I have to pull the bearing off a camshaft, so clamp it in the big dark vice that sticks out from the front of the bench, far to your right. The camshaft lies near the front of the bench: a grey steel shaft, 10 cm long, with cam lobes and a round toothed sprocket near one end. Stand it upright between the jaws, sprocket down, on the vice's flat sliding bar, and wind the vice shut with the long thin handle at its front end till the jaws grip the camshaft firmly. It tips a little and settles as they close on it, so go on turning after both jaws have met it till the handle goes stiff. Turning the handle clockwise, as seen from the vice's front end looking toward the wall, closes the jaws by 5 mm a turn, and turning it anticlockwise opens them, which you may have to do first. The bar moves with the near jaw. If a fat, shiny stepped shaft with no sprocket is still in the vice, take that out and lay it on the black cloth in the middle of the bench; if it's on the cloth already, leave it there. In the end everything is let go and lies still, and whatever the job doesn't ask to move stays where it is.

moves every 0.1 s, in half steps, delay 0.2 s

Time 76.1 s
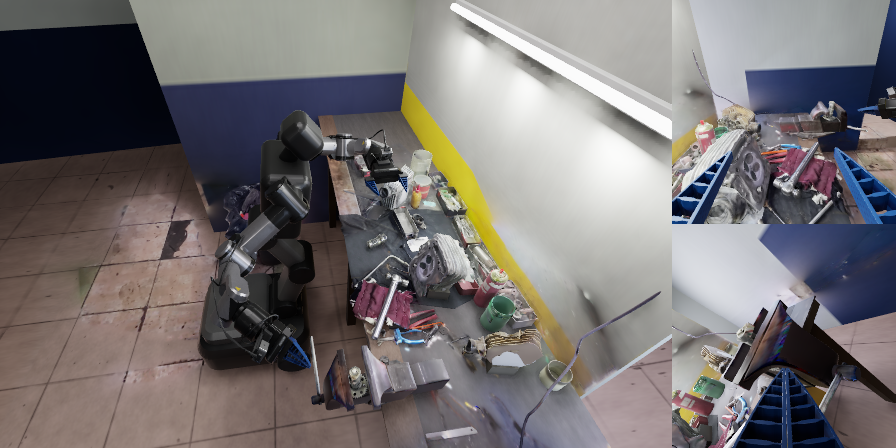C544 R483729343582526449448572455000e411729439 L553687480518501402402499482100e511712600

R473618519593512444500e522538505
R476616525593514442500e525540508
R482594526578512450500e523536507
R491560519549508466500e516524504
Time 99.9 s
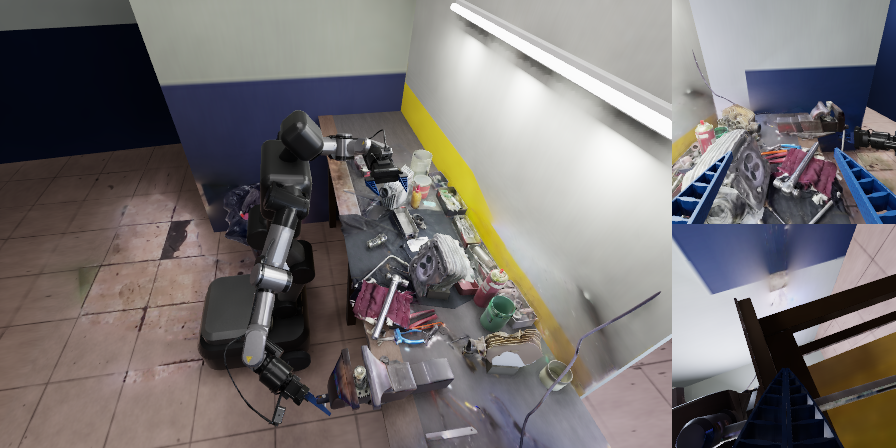C544 R496777328584523450495594534000e444734421 L553687480518501402402499482100e511712600

R501506538503488494500
R499508538503488496500
R497510538503488496500
R497512536503490496500
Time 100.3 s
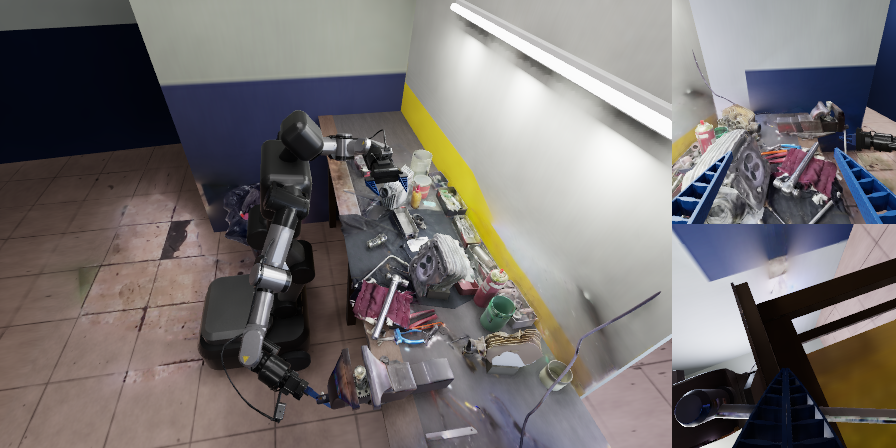C544 R496776333587520456495594533000e443734421 L553687480518501402402499482100e511712600

R498500530502494498500
R498490530
R499486534
R499486534
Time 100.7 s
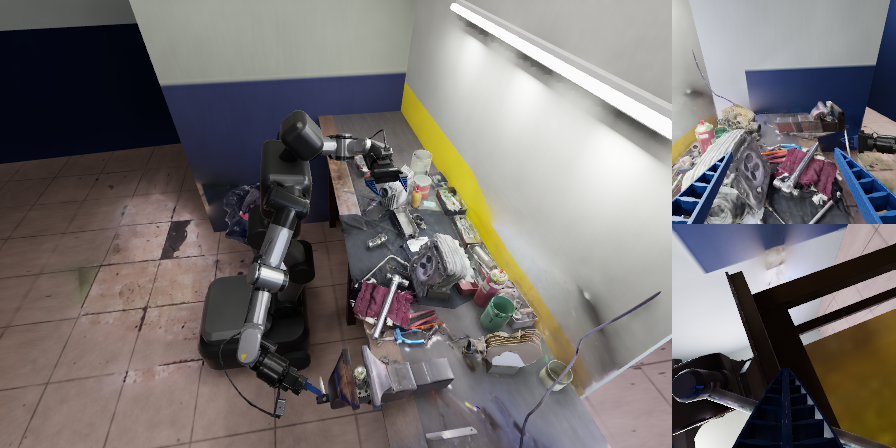C544 R496775338589520459495594534000e438738425 L553687480518501402402499482100e511712600

R499486534
R501486535
R502486533
R504484533
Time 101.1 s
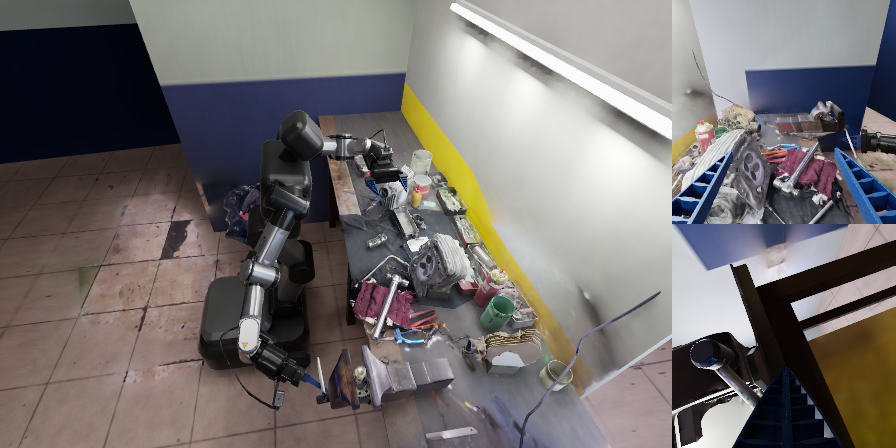C544 R495772342589520459495594534000e431743433 L553687480518501402402499482100e511712600

R504478527
R505474519
R504472515
R504472515
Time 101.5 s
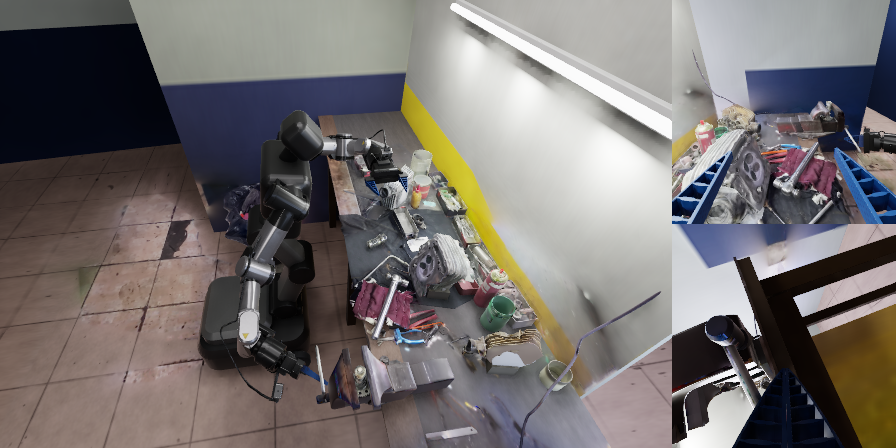C544 R494767346589520459494594534000e425744438 L553687480518501402402499482100e511712600

R504472515
R504472515
R502472512
R500472512
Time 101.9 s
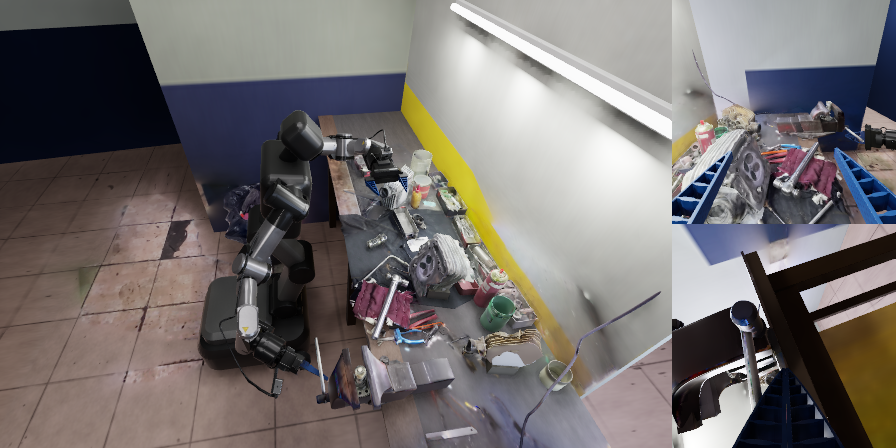C544 R494762347589520460494594534000e423743439 L553687480518501402402499482100e511712600

R503478510
R502478502
R497476495
R497468492
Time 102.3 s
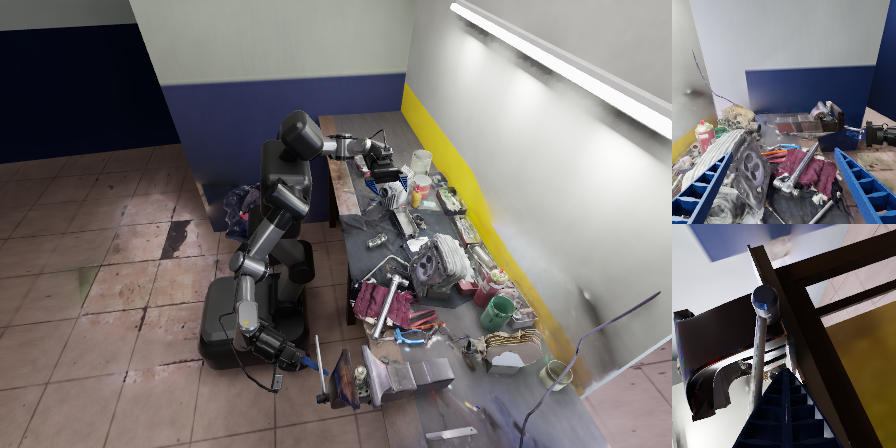C544 R495757349590520461494594534000e420741439 L553687480518501402402499482100e511712600

R499462490
R501462490
R501462490
R500462488
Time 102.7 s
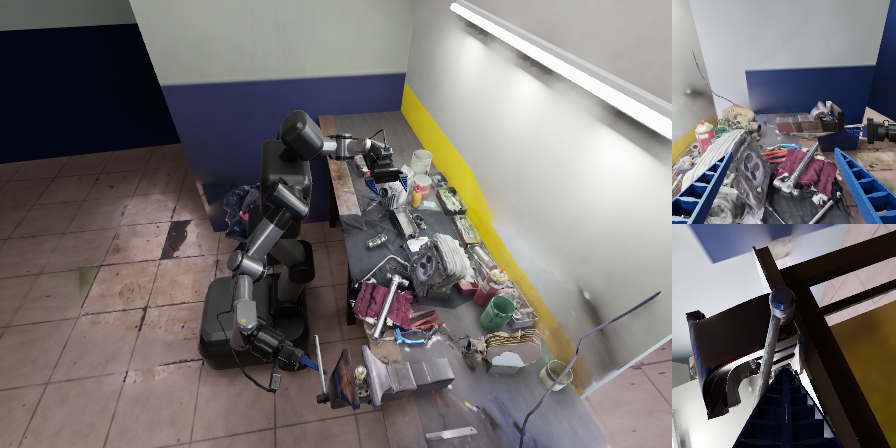C544 R494753347589521460494594535000e419739438 L553687480518501402402499482100e511712600

R500462488
R499470490
R500476486
R501476478
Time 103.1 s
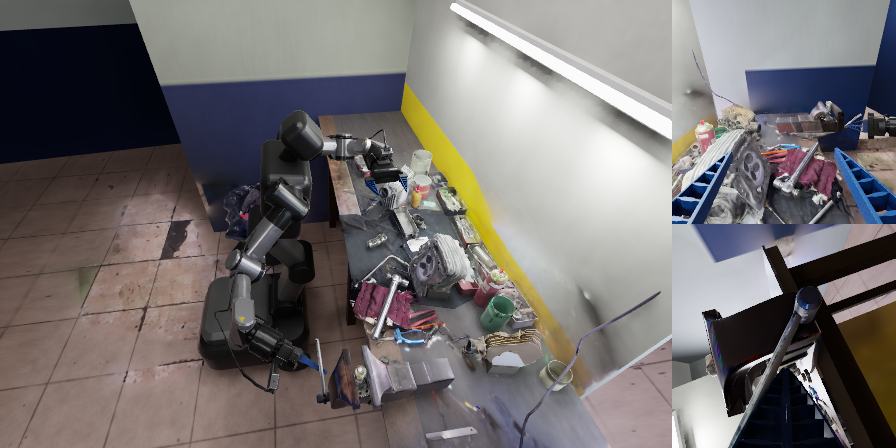C544 R494747345590521461493594534000e419736435 L553687480518501402402499482100e511712600

R502474472
R502476470
R502476472
R502476472
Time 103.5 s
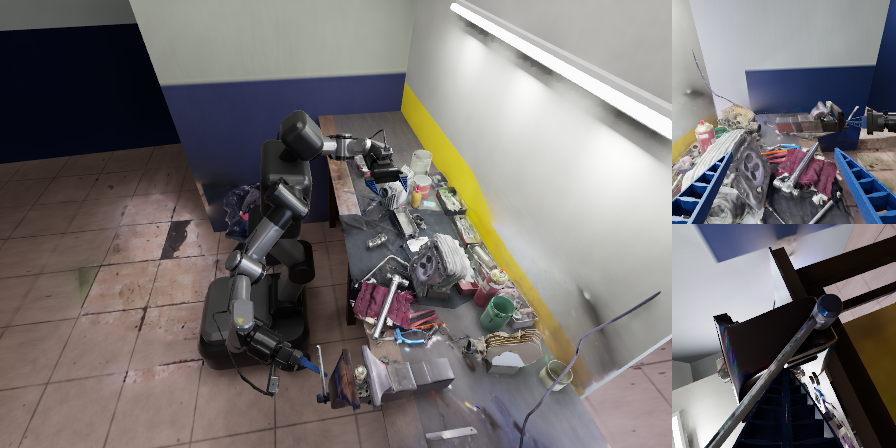C544 R494744342590521461493594535000e420733432 L553687480518501402402499482100e511712600

R502478472
R502478472
R501484480
R503492478
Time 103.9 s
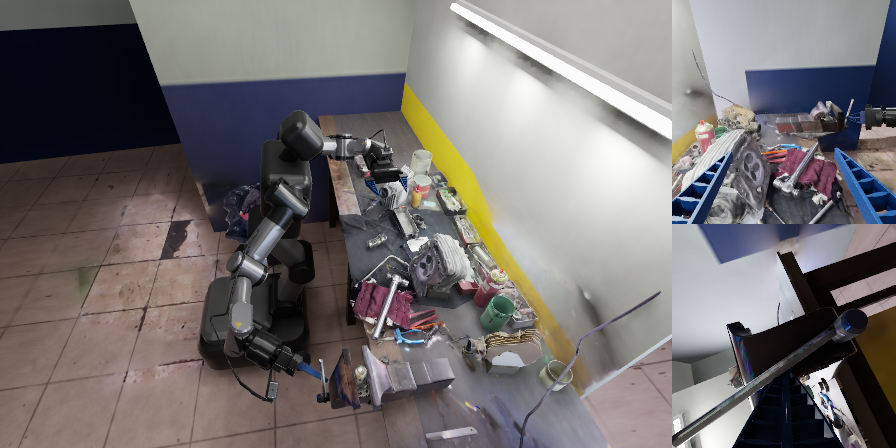C544 R495740337590521461493594534000e424729427 L553687480518501402402499482100e511712600

R504500472
R504502468500504498500
R504502468
R504502468
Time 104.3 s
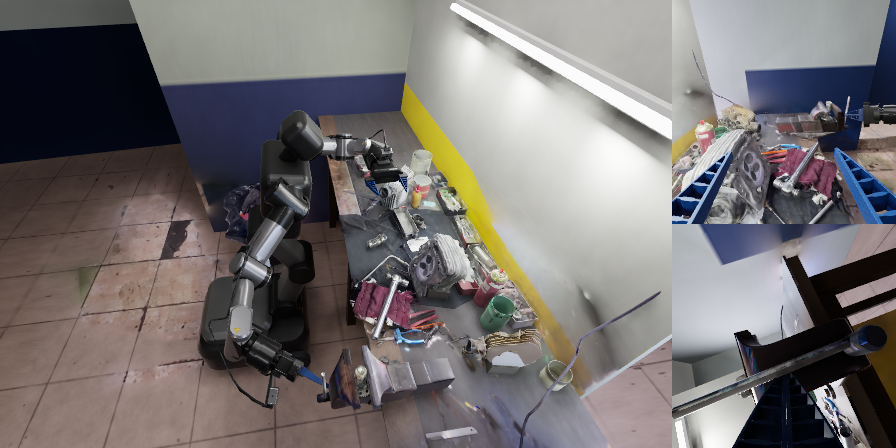C544 R496739332590520461494594534000e429726423 L553687480518501402402499482100e511712600

R504502468
R506502469500504500500
R507502467
R503502476
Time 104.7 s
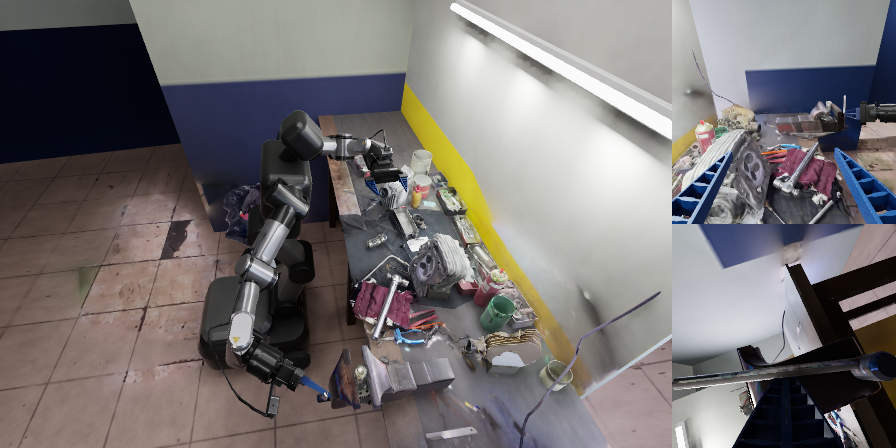C544 R497740326589520460494594534000e435722418 L553687480518501402402499482100e511712600

R503508478502508500500
R501518478502510502500
R499530482502510502500
R495536479501512504500
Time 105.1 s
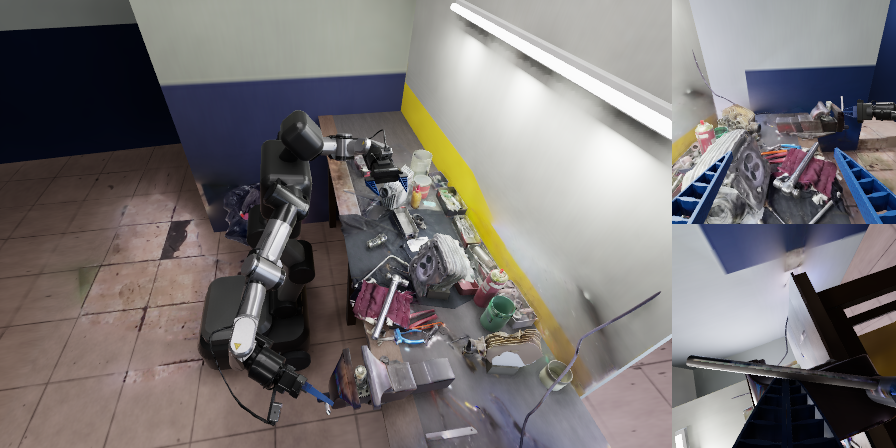C544 R499739322588520457495594533000e442717415 L553687480518501402402499482100e511712600

R499532480501512504500
R495538481503512505500
R497538481501512504500
R496538483501510504500
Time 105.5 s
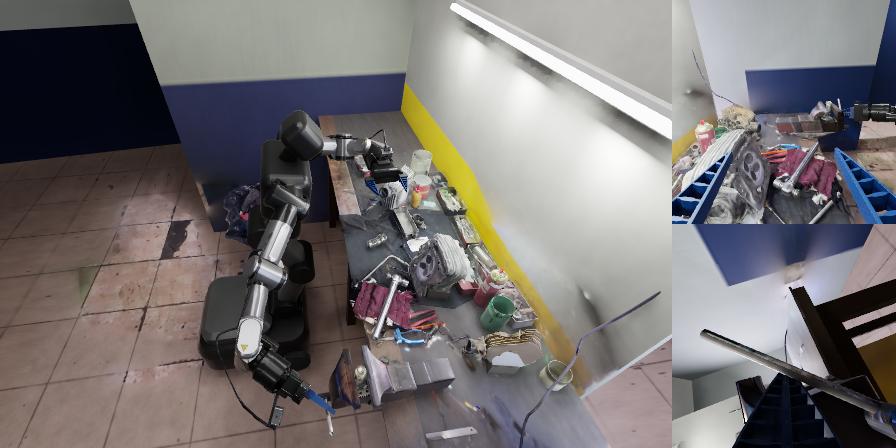C544 R500743317584522450495594533000e443720415 L553687480518501402402499482100e511712600

R495540491504508503500e508510501
R495542495504506503500
R496542497502506502500
R492546497504506503500
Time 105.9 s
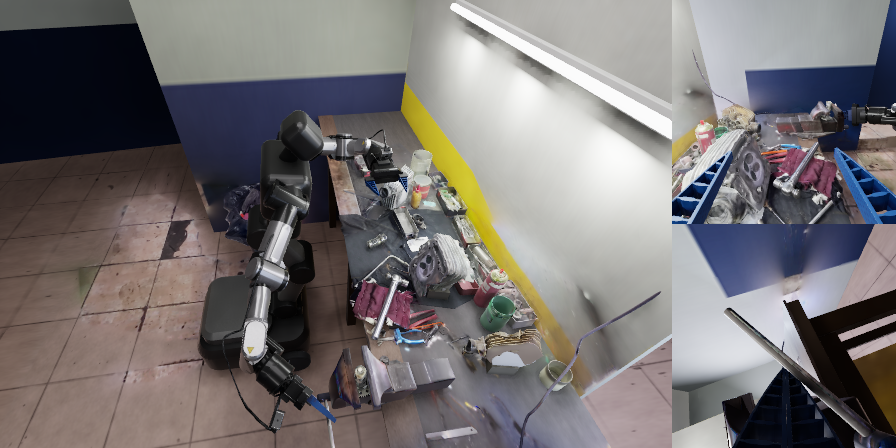C544 R501748314581523446495594533000e444722415 L553687480518501402402499482100e511712600

R494548499504506503500
R494546499504506503500
R498544502502506502500
R493548507
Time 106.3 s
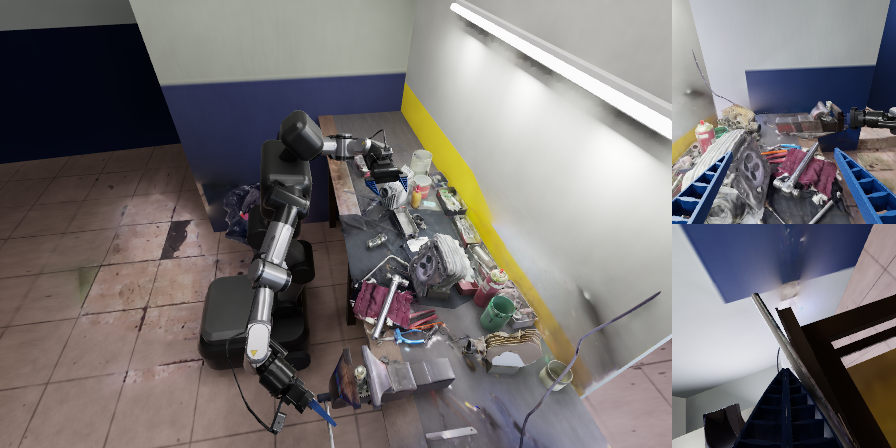C544 R501753313579524443495594533000e445724416 L553687480518501402402499482100e511712600

R492548513e503518506
R494550515e505516505
R494550517e505514505
R494548517
